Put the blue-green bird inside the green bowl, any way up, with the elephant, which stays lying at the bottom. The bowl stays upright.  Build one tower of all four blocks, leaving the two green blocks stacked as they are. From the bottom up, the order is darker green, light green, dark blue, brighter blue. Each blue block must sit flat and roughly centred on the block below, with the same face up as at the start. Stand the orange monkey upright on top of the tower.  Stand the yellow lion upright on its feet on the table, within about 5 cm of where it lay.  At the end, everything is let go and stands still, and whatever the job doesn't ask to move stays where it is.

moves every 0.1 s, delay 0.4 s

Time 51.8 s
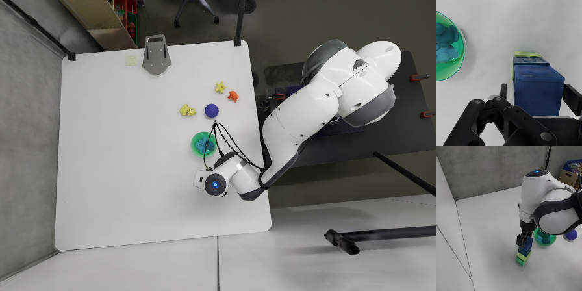C581 R499735243501600500551500414076e578604303

R498470499499500501510
R500462503499500500510
R504458508
R509453518
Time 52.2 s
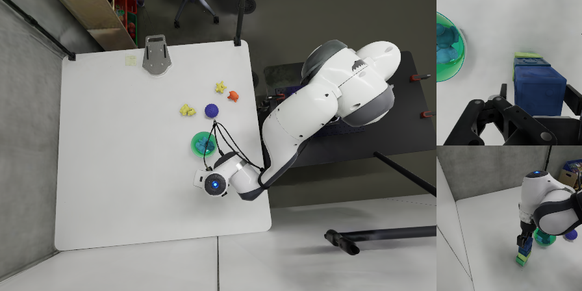C581 R498735243501600500551500414078e578604303

R512449526
R513462523
R515475518
R516488510
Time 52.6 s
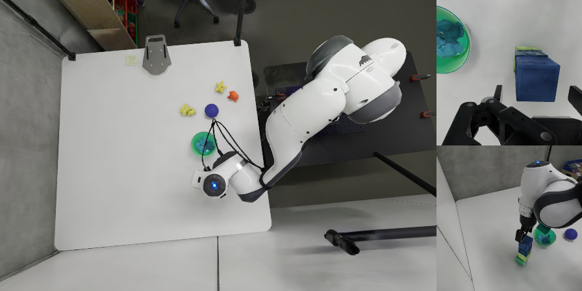C581 R496725243499600500550501414088e581601305

R515497506499498498500
R514499504499498498500
R512498503499498498500
R510496502
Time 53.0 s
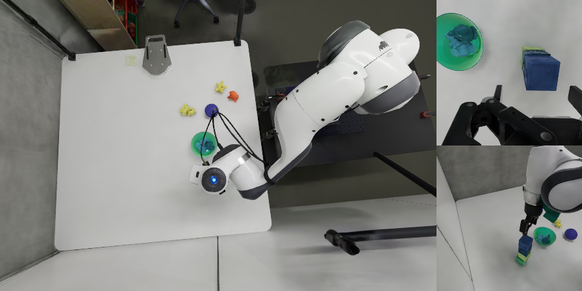C581 R496716248498600501550502413088e585597308

R506495501
R503496501
R501498501
hold
